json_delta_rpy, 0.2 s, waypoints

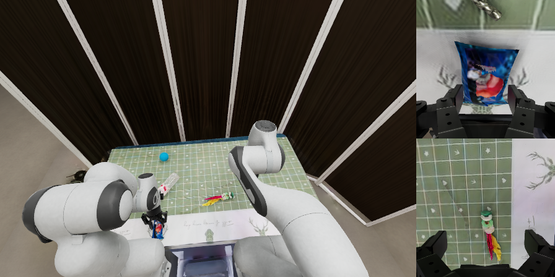R 338 -238 318, 3 1 -100, -100 -3 -3, 85. L 176 249 34, -47 -3 -88, 7 -100 0, 50. Camera -80 -44 1064, 65 0 -76, -2 -100 -2

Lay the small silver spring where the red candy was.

{"right": {"grip": 0.95}, "left": {"position": {"x": 1.0, "y": 0.3, "z": 1.8}, "rotation": {"roll": 0.1, "pitch": -0.1, "yaw": -0.1}}}
